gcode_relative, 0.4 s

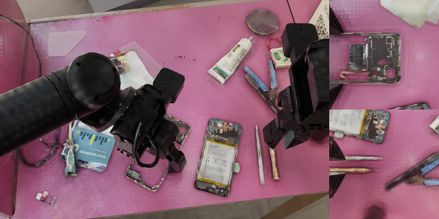R 373 -213 92, 0 0 -100, -12 -99 0, 20. L 396 32 2, 0 0 -100, -58 -81 0, 77. Camera 154 41 773, 42 -5 -91, -13 -99 0

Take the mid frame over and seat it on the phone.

T1 G91 G1 X0.0 Y0.0 Z0.0 A0.0 B0.0 C0.0 S19.8
T2 G91 G1 X1.2 Y-1.5 Z2.2 A-0.2 B-0.2 C-0.2 S62.9
